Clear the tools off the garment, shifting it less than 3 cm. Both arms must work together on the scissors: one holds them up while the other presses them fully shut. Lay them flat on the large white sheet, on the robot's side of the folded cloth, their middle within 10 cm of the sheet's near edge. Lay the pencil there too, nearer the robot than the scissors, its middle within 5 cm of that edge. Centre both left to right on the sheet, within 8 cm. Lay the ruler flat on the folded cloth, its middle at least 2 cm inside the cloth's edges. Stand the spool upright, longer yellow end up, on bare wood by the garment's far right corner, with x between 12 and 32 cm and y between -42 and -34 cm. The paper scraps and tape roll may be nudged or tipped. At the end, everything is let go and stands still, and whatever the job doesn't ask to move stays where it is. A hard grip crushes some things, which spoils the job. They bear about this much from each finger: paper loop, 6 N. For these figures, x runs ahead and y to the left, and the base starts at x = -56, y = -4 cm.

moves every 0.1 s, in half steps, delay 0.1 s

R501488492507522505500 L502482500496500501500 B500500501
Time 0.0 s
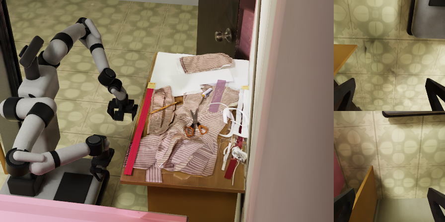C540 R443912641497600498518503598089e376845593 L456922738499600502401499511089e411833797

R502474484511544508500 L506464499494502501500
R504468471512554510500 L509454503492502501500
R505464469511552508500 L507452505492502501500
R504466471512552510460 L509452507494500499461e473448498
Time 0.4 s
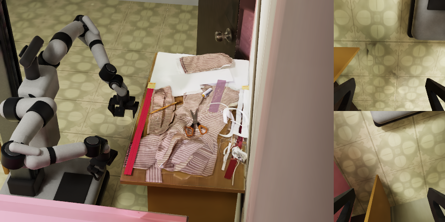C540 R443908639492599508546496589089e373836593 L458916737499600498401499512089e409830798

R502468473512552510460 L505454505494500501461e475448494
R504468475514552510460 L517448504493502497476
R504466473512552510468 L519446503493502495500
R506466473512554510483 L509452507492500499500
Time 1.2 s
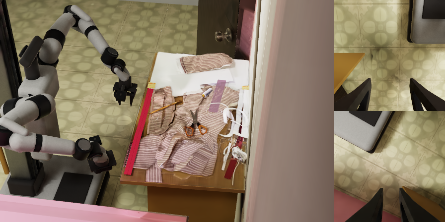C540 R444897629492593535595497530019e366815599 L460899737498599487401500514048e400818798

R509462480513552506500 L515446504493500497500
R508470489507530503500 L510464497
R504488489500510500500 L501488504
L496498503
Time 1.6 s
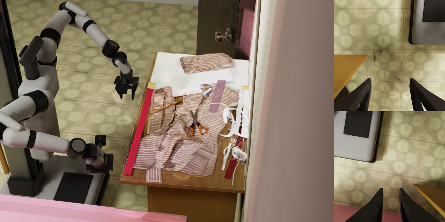C540 R444892626498591542600501503019e362811601 L463892738499599483401502514048e396813797

L496498503
L496498503
L496498501
hold
hold
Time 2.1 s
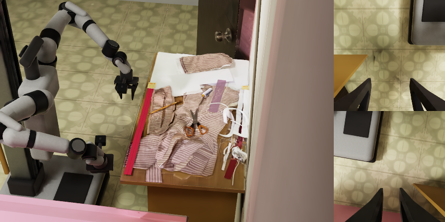C540 R444892625498591542600501503019e362810601 L462892738499599483401501514048e395813797

hold
R500484502e500486500 L500486500e500486500
R500470500e500472500 L500472500e500472500
R498466498e500462498 L508460499e504462501
R494464503e501458496 L506456497e507456503
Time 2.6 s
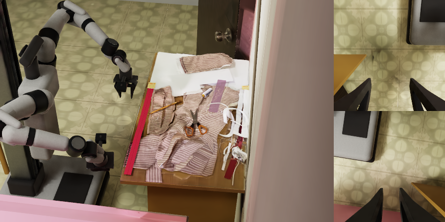C540 R445889625499591542600500502019e362808602 L462889738498599483401500514048e394811797

R502454502e502456498 L500458498e506456501
R500458500e501456496 L502458498e507456503
R494464503e501456494 L504456497e508452503
R503454504e501456496 L500458498e506454501
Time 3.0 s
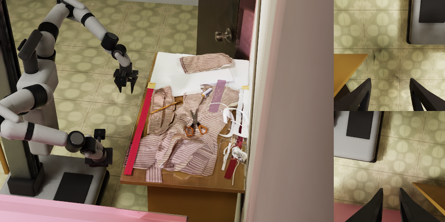C540 R445882625499591542600501502019e362801602 L462882738498598483401500514048e394804797

R500458502e501456496 L506456499e509454503
R492464503e501456494 L506454497e510452502
R500456502e501454496 L499460496e508454503
R498460500e501456494 L504458497e511454504
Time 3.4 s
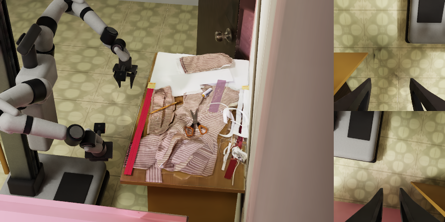C540 R445874625499591542600500502019e362794602 L461875739498599483401500513048e394797797

R494464503e503456493 L504456497e511452504
R499458504e501456494 L499460494e510452502
R504450499e502454498 L504456501e504454501
R500458498e501456496 L508456501e507456503
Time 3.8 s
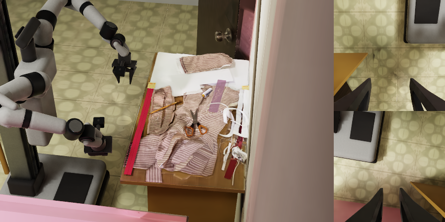C540 R445867625499591542600500503019e362787602 L461868738497598483401500514048e394790797

R494464503e501456494 L506456497e508454503
R503456504e501456496 L500460498e506454501
R500458500e501456496 L506456499e508454503
R494464503e501456494 L506454497e508452503
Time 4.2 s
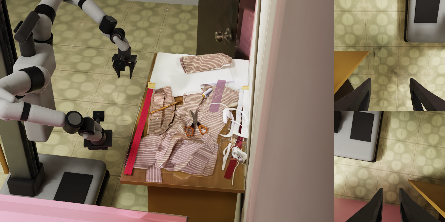C540 R445860625499591542600500502019e362780602 L461861739498599483401500514048e394783797

R500456502e501456496 L499460496e508454503
R500458500e501456496 L506458499e511454504
R494462503e501456494 L506456497e511452504
R500456502e501454496 L499460496e510452503
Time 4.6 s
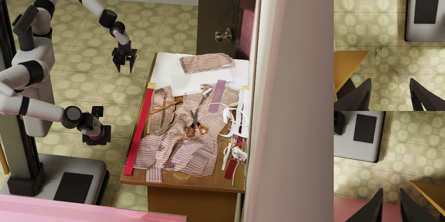C540 R445854626498591542600501503019e362773602 L462854738498598482401500514048e394776797

R502454500e502454498 L502458500e506454501
R498460498e501456496 L506456499e508456503
R492464503e501456494 L506454497e510454503
R503454504e501456496 L500458500e506454501
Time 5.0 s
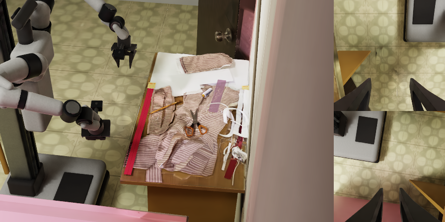C540 R445847625498591542600501502019e362766602 L461847738497598482401500514048e394769797

R500458500e501458496 L506458499e508454503
R494464503e501456494 L506456497e510452503
R502454502e501454496 L502460498e508454503
R500458500e501456496 L506458499e510454502
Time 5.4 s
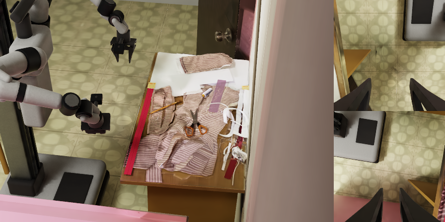C540 R445839625499591542600500502019e362759602 L461840739498599483401500514048e394762797

R493464505e501456494 L506454497e511452504
R501454504e501454496 L499458496e510452503
R504452499e502454498 L502458498e506454501
R499460496e501458496 L506458499e508456503
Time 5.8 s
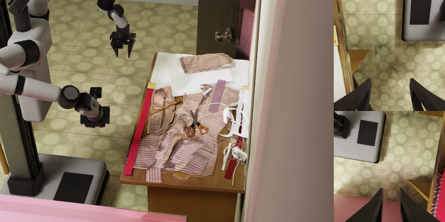C540 R445832626499591542600500503019e362752602 L461833738497598483401500514048e394755797

R492466501e501458494 L506454497e508454503
R502454502e501454496 L500460498e506454501
R500458498e501456496 L506458499e508454503
R495464505e503456493 L506456497e510452503
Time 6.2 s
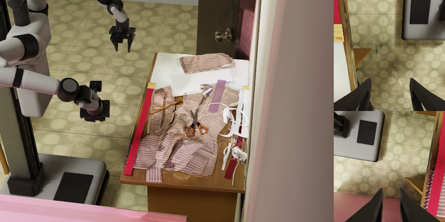C540 R445825625499591542600500502019e362745602 L461826739498599483401500514048e394748797

R501456504e501456496 L504458497e508454503
R500458500e501456496 L506458499e511454504
R492466503e501458494 L504458497e511454504
R498474502e501472494 L499476494e510468503
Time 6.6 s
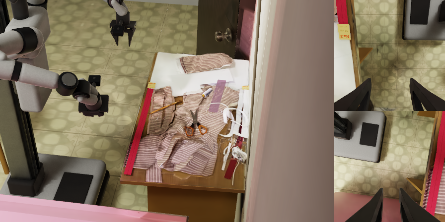C540 R445819625499591542600500502019e362739602 L462819739498598483401500513048e394742797

R498490500e501486494 L503488495e510484503
R494502503e503494492 L503496495e513490504
R494502503e503496492 L501498494e513492506
R495502505e503496492 L501498494e513492506
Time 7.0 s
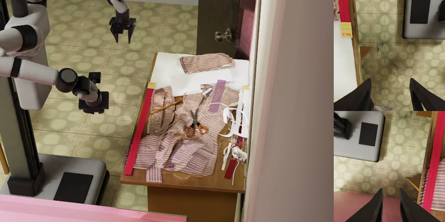C540 R446816625499591542600500502019e362736602 L462817740499599483401501513048e393739797

R497500505 L501500496e513492506
R496500503 L501498496e513492504
L499498496e513492504
Le511492506
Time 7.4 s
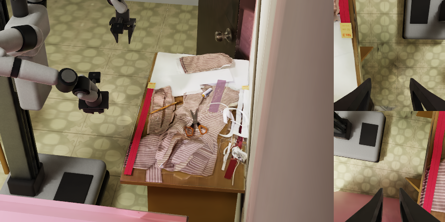C540 R445816625499591542600500503019e362736602 L462816739499599483401501513048e393739797

Le511492504
Le509490505
Le509490505
B505501500
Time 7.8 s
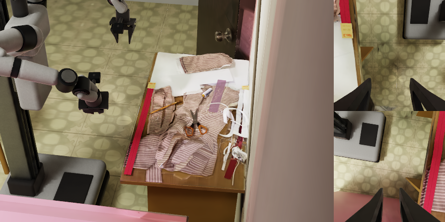C540 R445816625499591542600500503019e362736602 L462817739499599483401501513048e394739797

L502496500 B510502500
B514503500
B518504500
B518505500
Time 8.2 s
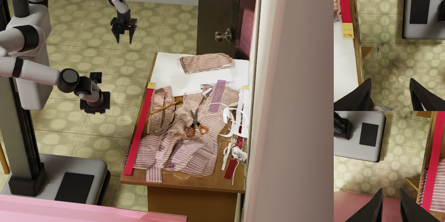C540 R447816625499591542600500503019e364736602 L464817739498599483401501513048e395739796

B519505500
B519505500
B519505500
B519505500
